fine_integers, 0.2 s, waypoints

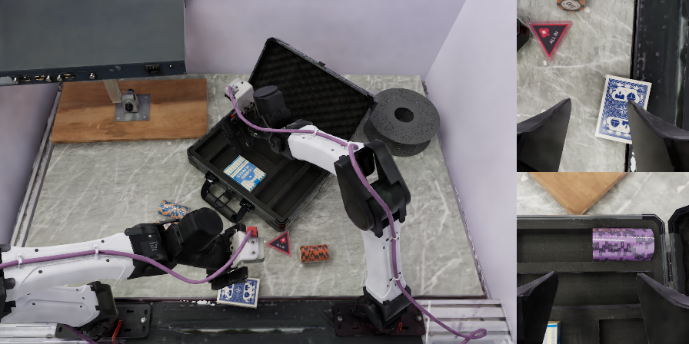R 464 15 95, 59 61 -53, 74 -67 4, 77. L 95 1 105, 6 -78 -63, -100 -6 -3, 57. Camera -180 -10 958, 51 -3 -86, -1 -100 2
46443,1533,9545,-22487,-10272,-12730,7670,9492,86,10477,17388,-16707,8642,5718

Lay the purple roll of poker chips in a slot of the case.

49638,2627,11834,-21363,-10165,-13519,7744,9491,78,10494,17377,-16698,8657,5682
